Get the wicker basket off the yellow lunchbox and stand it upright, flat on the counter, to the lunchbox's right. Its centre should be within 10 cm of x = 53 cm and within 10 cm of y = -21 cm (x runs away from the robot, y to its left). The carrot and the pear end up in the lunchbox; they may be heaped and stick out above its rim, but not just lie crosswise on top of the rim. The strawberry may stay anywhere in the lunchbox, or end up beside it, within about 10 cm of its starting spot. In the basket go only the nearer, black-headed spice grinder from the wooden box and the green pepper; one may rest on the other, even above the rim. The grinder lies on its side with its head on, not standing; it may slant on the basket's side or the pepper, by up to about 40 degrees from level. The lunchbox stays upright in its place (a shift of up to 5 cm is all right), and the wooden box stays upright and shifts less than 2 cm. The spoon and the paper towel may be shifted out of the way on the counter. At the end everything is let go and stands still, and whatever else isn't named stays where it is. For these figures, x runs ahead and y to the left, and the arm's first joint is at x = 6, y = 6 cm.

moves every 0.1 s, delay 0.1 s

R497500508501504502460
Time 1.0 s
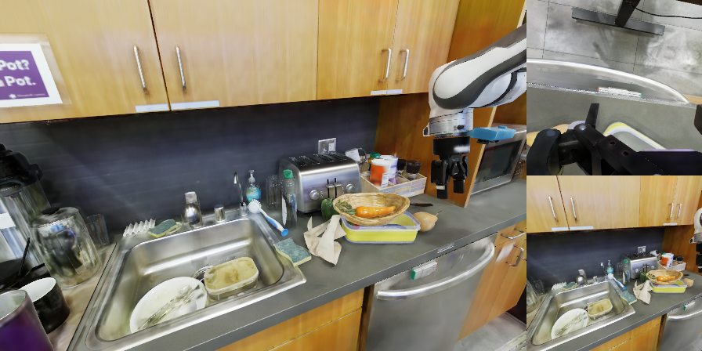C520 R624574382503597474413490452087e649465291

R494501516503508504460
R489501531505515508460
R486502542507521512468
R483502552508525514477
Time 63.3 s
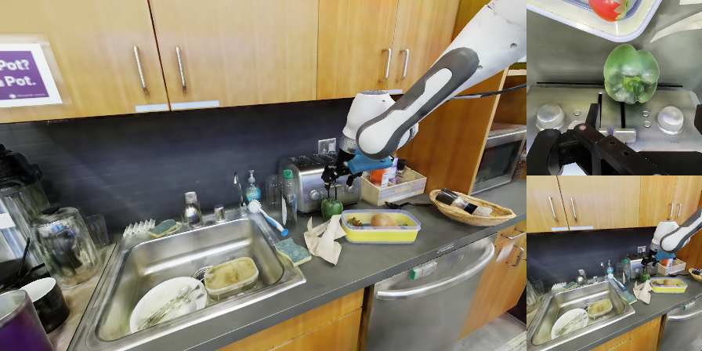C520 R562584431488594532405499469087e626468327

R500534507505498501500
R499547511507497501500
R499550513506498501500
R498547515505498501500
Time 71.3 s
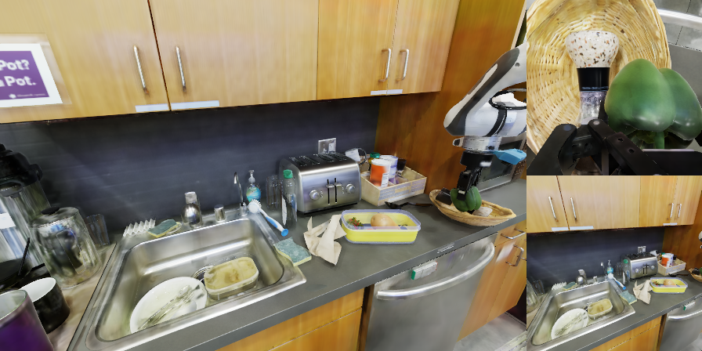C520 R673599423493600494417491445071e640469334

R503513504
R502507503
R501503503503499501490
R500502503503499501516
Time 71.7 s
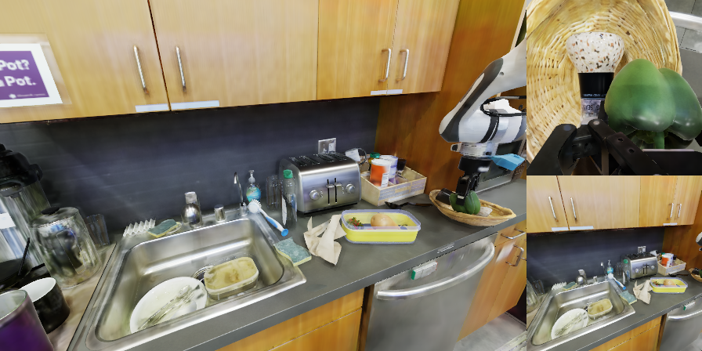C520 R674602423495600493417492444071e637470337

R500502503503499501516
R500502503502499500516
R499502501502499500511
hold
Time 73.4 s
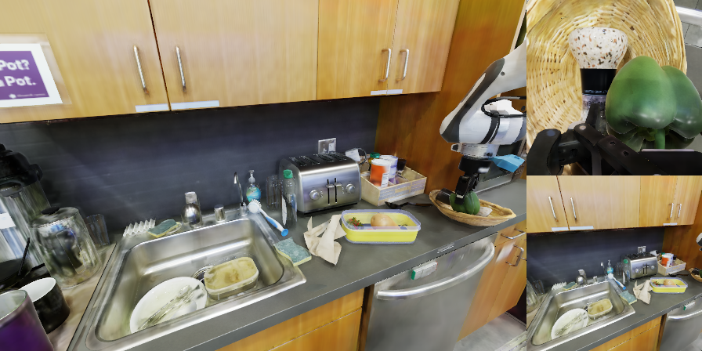C520 R674603424494600496418493443087e638470336

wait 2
R501488500
R502476501
R503458501
R501443501
R499432500
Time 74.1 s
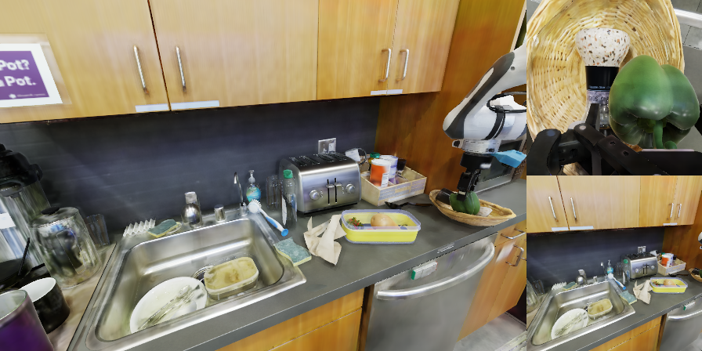C520 R675595424496600496419494441087e643468331

R498427499499502502500
R498437497499503501500
R499449497499503501500
R498468497
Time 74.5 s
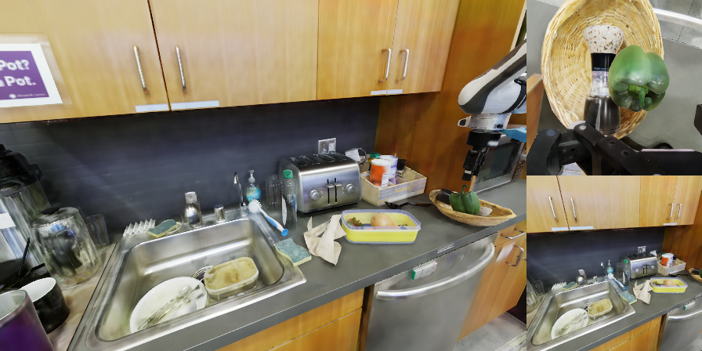C520 R675577425493600498419493442087e652466319

R498483498498502498500
R500493498497502497500
R501497498497502496500
R502498498497502496500
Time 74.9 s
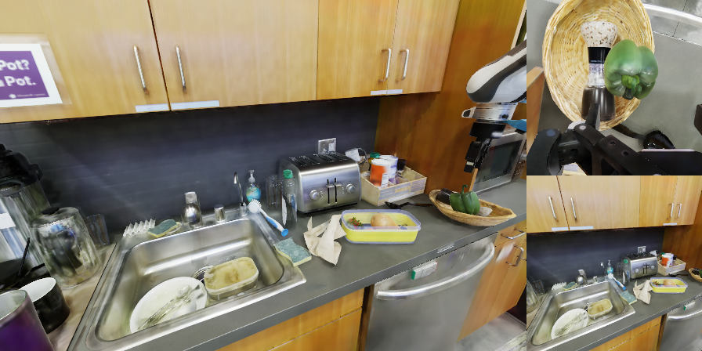C520 R674573424491600499419492442087e656466315

R502498498497502496500
R502498499497501497500
R502498500
R503498501
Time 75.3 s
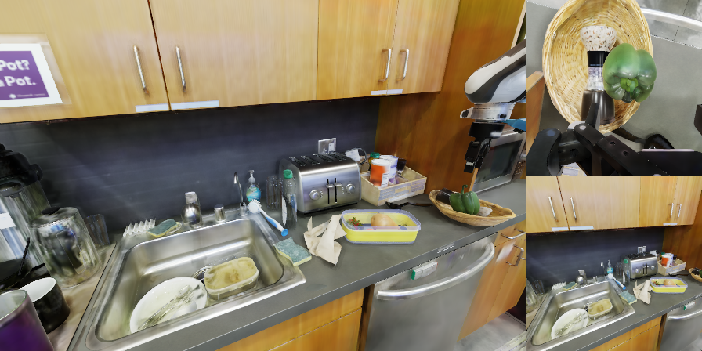C520 R674573423493600496418493443087e656466315

R503499502
R502501502
R501502501
R500502501
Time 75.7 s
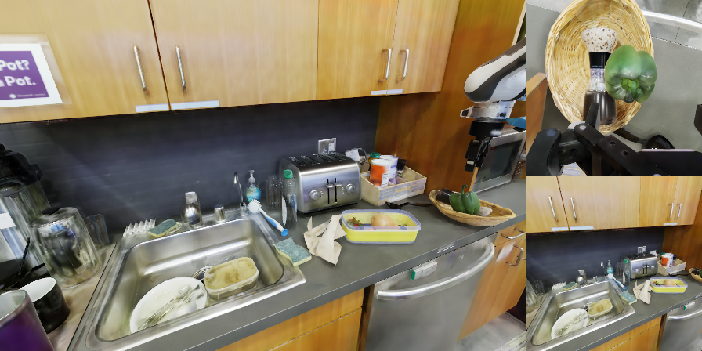C520 R675572424495600496418493443087e655466316

hold
hold
hold
hold
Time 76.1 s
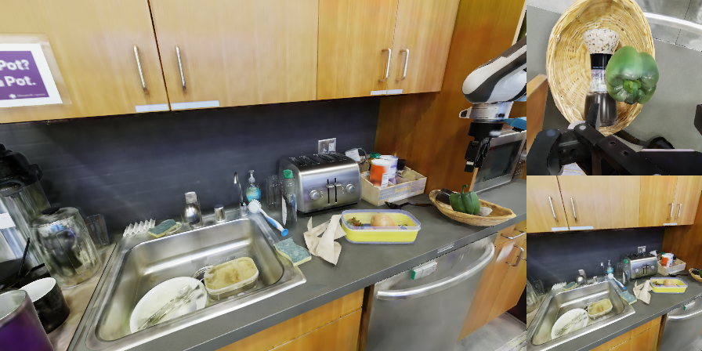C520 R675573424495600495418494443087e655466317

hold
hold
hold
hold
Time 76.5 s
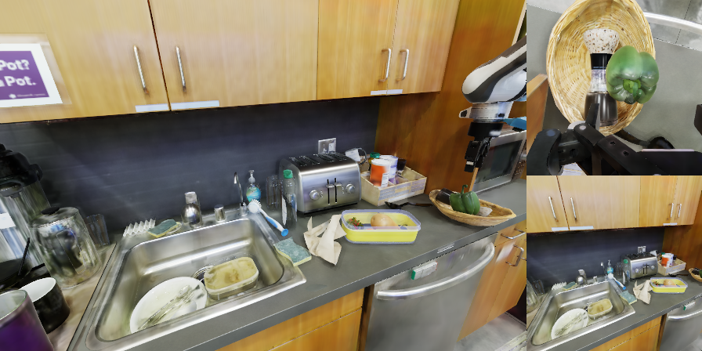C520 R675573424495600495418494443087e655466317

hold
hold
hold
hold
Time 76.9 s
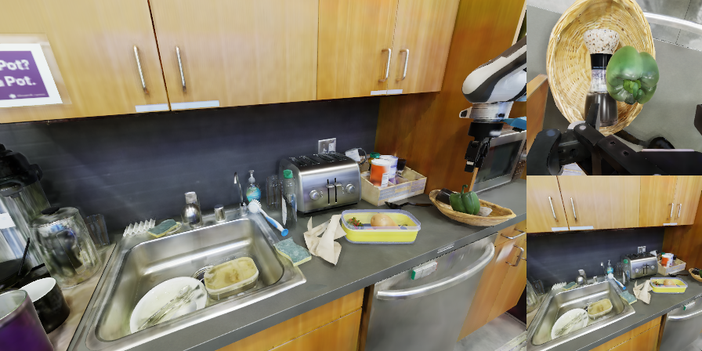C520 R675573424495600495418493443087e655466317

hold
hold
hold
hold
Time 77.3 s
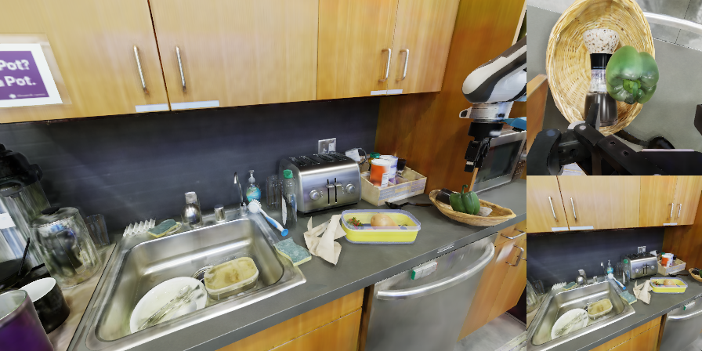C520 R675573424495600495418493443087e655466317

done
